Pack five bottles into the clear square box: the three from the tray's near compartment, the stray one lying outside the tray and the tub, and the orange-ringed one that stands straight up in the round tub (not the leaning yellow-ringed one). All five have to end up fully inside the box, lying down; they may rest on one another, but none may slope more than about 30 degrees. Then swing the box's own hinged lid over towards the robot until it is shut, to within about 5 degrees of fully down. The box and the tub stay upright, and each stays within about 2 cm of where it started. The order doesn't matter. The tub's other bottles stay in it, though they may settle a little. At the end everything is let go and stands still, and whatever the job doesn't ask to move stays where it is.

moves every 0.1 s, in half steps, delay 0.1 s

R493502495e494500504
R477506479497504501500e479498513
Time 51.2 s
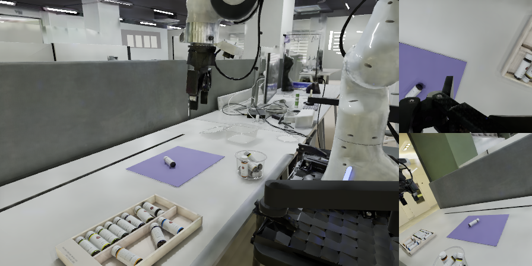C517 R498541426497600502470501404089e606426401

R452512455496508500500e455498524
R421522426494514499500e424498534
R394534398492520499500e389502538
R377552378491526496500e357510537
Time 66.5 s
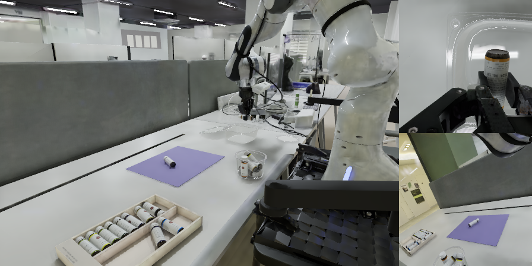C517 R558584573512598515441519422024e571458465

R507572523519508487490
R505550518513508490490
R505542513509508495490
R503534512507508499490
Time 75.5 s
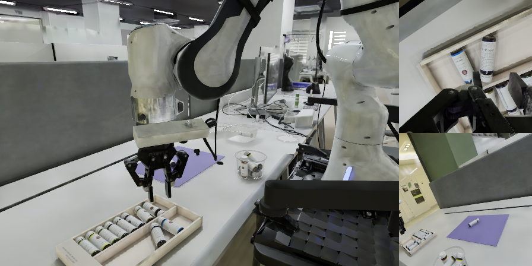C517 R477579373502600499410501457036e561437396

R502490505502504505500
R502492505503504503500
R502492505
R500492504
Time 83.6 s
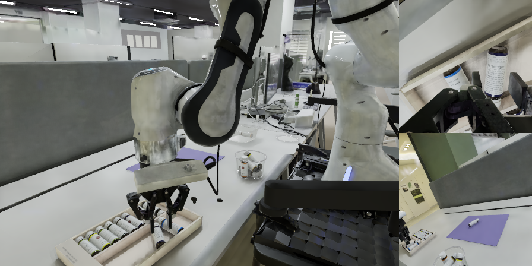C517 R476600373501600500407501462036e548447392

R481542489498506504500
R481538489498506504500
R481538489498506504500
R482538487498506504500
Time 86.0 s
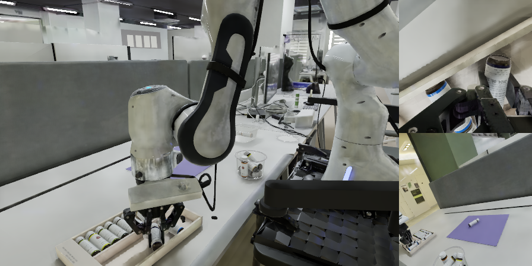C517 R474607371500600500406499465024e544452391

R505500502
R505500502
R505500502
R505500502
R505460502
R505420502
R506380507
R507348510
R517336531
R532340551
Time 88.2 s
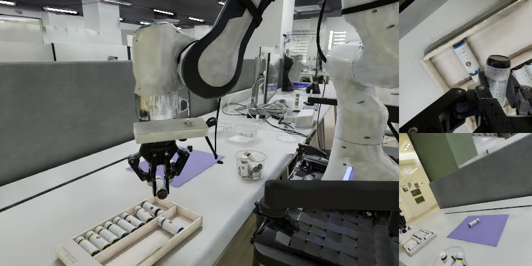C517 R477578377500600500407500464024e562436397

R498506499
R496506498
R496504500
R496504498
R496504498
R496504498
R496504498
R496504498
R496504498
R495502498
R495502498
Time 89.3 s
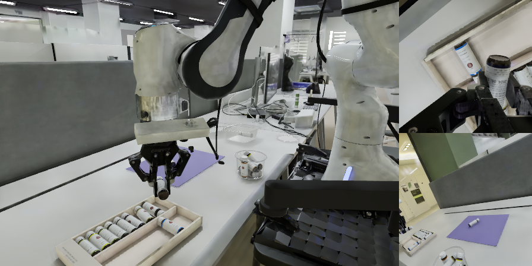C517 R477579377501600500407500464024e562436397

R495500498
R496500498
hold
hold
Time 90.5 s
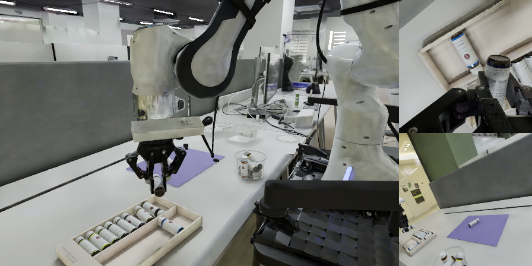C517 R473579384500600500407500463024e560437400

R447500654502488495490e466516546
R450500677501486494490e464520556
R454500698501484494490e463524564
R462500719499482493490e465526574
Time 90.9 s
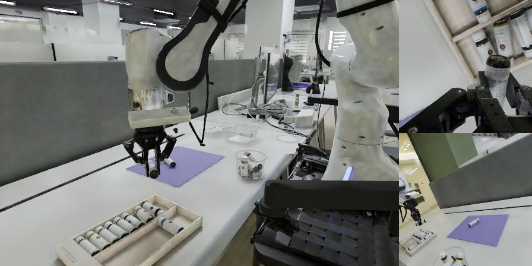C517 R465578413503600500409503458024e556439409

R474502736499482493490e468530582
R492502750497480492490e471532590
R510502763495480491490e477534597
R531502770495478491490e484538605
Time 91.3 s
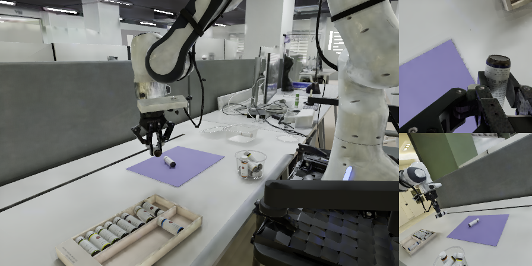C517 R465577452506600499413505450024e554443423

R553502775492478492490e493540609
R575504774492478494490e503540613
R599504771491478496490e513542613
R618504762491480496490e524542613
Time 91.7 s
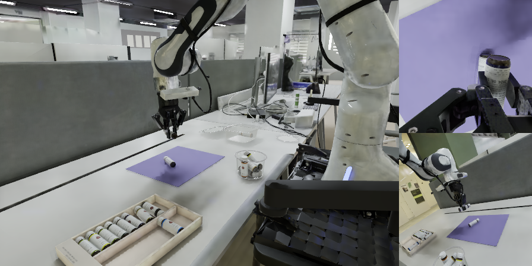C517 R476577490509600496418505443024e555447437

R637504749490480498490e534544611
R651502733489480500490e543544606
R663502714489480500490e549544601
R670502694488480501490e555542594
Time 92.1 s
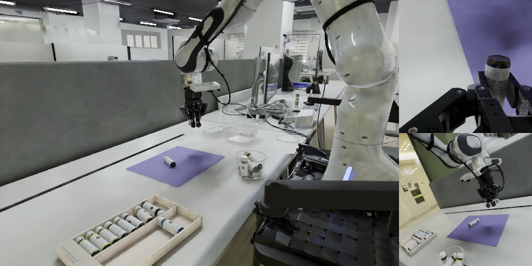C517 R500577527510599491423502436024e562452453

R671504672488482501490e557542584
R668504649490482502490e558540576
R660504628492484503490e558538567
R646504606492486503490e554534557
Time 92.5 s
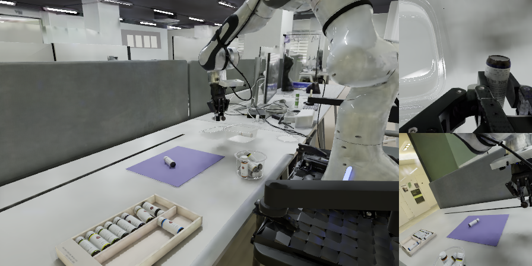C517 R529577552509599486428497431024e571457464

R628502587494488504490e549530548
R605502568494488504490e540526538
R580502551497490503490e531522529
R549502533497492501490e518516519
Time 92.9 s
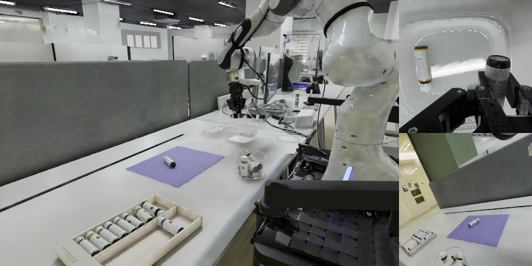C517 R548577563507598483431493428024e578460471

R521502518e508512512
R502502510
R498502505
R499502506
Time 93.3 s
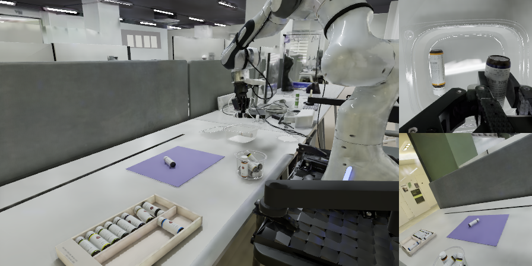C517 R551577565507598483433492427024e580461472

R504502506
R506500507
R507500505
R507500505
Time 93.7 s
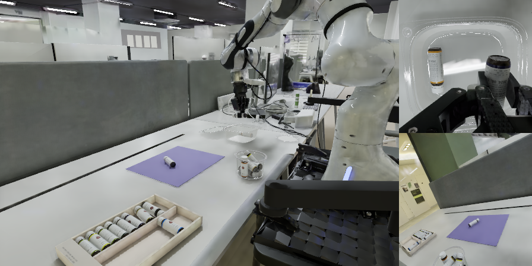C517 R550577565507598483433491426024e580461472

R507500503
R507500503
R507500503
R506500501
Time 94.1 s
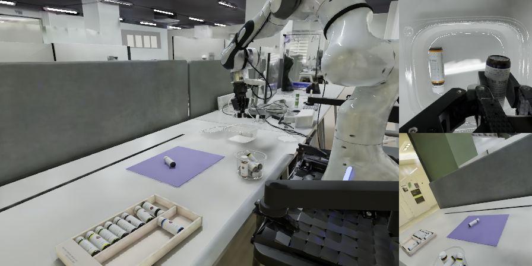C517 R551577565507598483433492426024e580462473

hold
hold
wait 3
R494528489490502509490
R487556479479502517490
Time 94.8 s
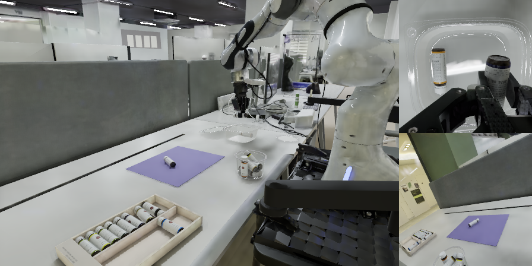C517 R551577565508598482433492426024e580463473

R484556482481502518490
R478570486480502522490
R474570489481502522490
R470566489481502522490
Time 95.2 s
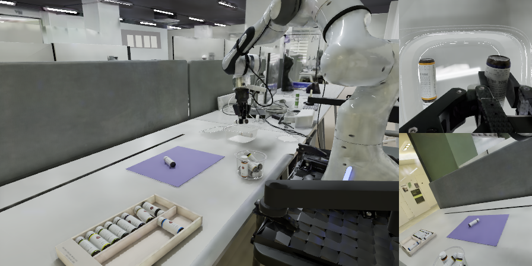C517 R551588561502596471434480427024e582469477

R474546495487502518490
R476538500491502516490
R477530503494502513490
R477528503495502511490
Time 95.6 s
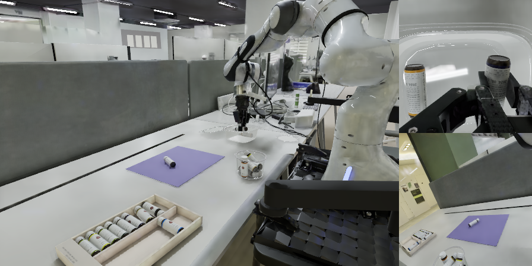C517 R551595560499595468435474428024e583474480

R478526501495504511490
R478522499496504509490
R480520500498504510490
R480518500498504510490
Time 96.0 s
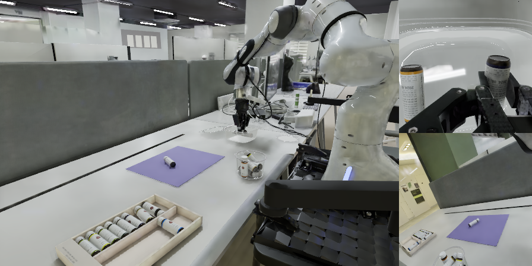C517 R550599560498594466435473429024e582477482

R481518503498504510490
R481518503498504510490
R481512504498502510490
R481508504500502511490
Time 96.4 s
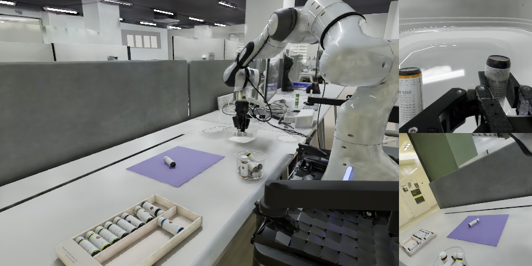C517 R550601560498594466435472429024e582479482

R481502504500504509490
R481500503500504509490
R481498503500504509490
R481498503500504509490
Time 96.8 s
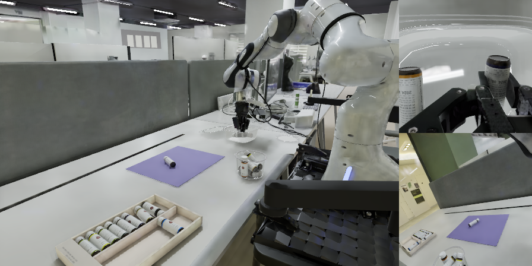C517 R550602560497594465436472429024e583480483

R486500502499502506490
R492500503
R495502502
R497504501
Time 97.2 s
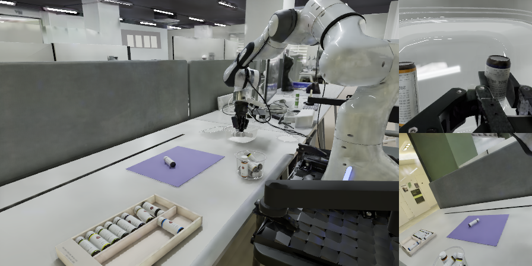C517 R548601560494594465436470430024e583480483

hold
hold
hold
R501500503502500501514
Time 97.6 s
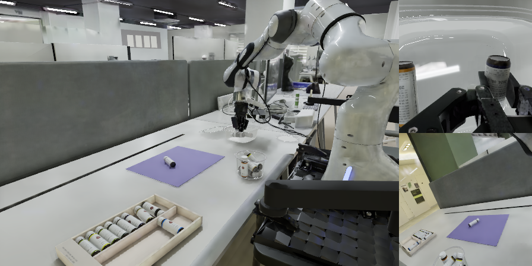C517 R548602560494593465436469430024e583480483

R501498503502500501513
R500498500500500500513
R501498498500500500505
hold
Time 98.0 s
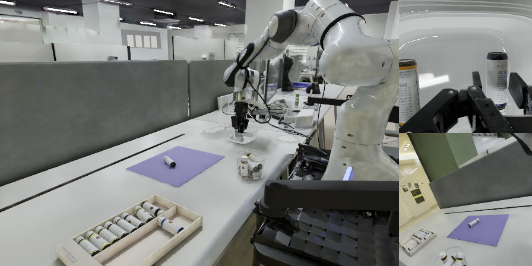C517 R548602561493594466436470429037e583480483

hold
hold
hold
hold
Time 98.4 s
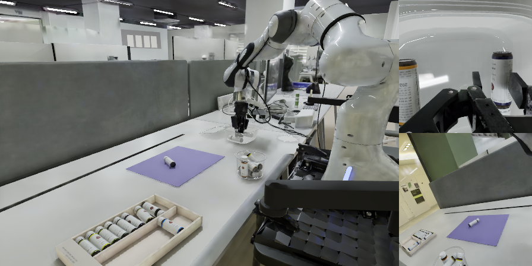C517 R548601561493594466436470429037e583479482

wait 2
R503464499503500499500
R504428502504500495500
R507394505514500489500
R511374500519502482500
R516374494525502474500
R523384493531502465500
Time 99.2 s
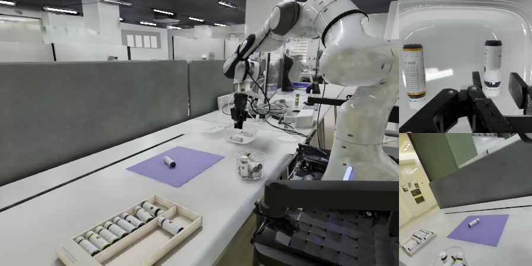C517 R547587564495596473436476427037e582471479

R524422486525502469500
R521458483514502478500
R521486483507504484500
R524500491506504487500
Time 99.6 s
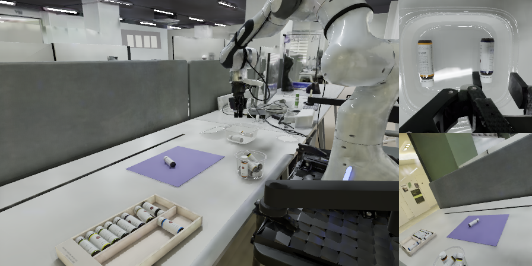C517 R547577563503598481434488425037e580461472

R524504495505504489500
R519500497505504489500
R512494497504502491500
R503492497502502495500
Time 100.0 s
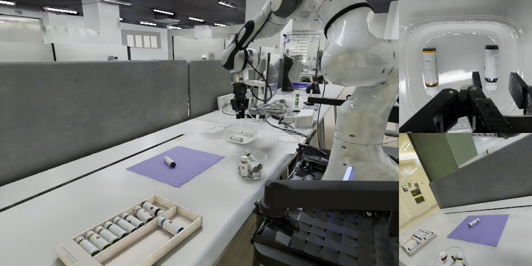C517 R550578563507598482433491426037e580461472

R499492497
R500496500
hold
R502502501
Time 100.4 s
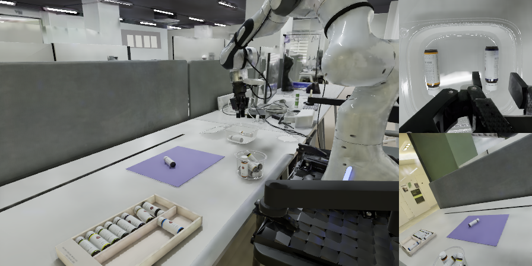C517 R549576563508598483433493427037e580460471

R502504501
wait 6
R488502497e498500499
R460502482502498501500e488496493
R416502458e473488482
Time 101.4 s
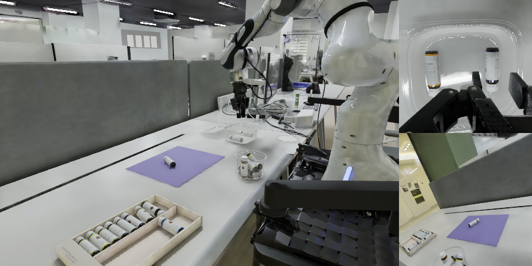C517 R549577562508598483433493426037e578459470

R365502425504500500500e454480465
R319498385508500497500e439468445
R289494343508500497500e430456425
R275490302511500496500e428446407
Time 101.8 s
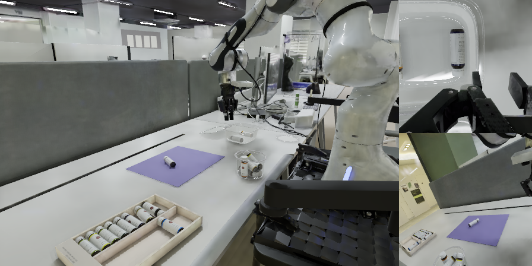C517 R525579550508599485433494426037e572458465

R350488346508500497500e454454427
R356486320510500498500e458450416
R359488289509502500500e465446406
R345488232511502500500e465442386
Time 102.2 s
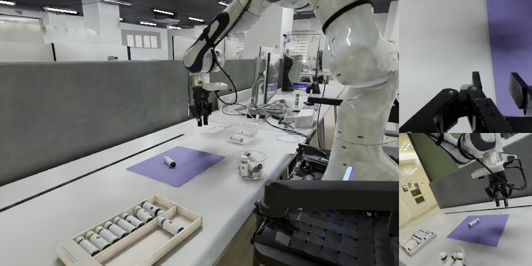C517 R496578522508599489434497425037e562453454

R390488285509500500500e475452408
R401488255511498500500e483450396
R421488233510500502500e494448390
R454488302508502501500e502458418
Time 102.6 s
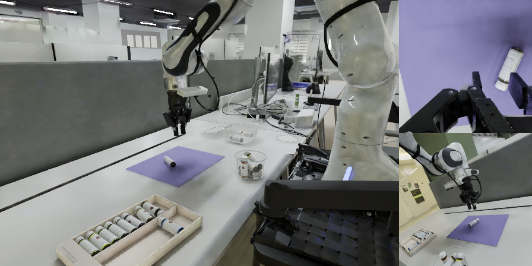C517 R473579478507600493435500424037e556446438

R464488265508500501500e507456405
R483488243509500504500e517454398
R501490207510500507500e528452388
R512488280508500506500e527460414
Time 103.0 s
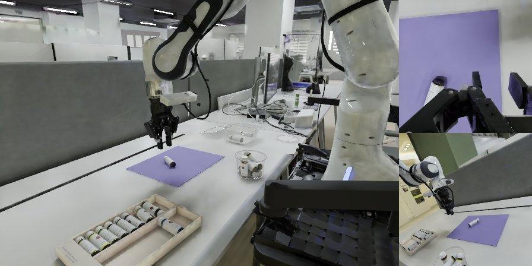C517 R467579444506600496436501423037e556442426

R533486287507500505500e537460416
R551486306506500507500e545462424
R564488301506500507500e548464425
R573490305506500507500e551466429
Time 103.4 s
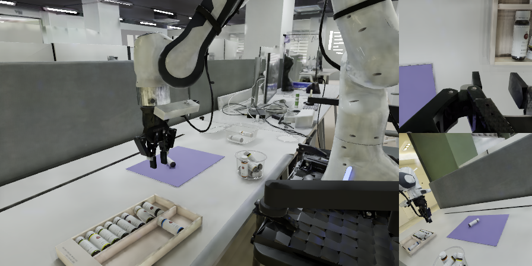C517 R471579409503600498437500422037e559438414

R576488334504500506500e551470439
R567486379504500506500e547474457
R546486431e538480473
R525486474e527486488
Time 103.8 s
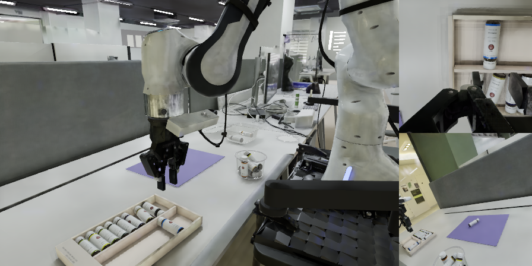C517 R481580384501600499439500421037e563435406

R510488498
R502490505
R499490506
R499490506
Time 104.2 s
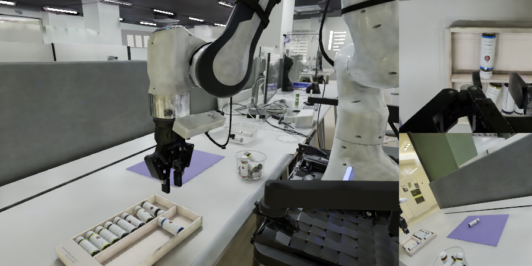C517 R482579384501600499438500421037e565434405

R500492504
R500494504
R501496503
hold
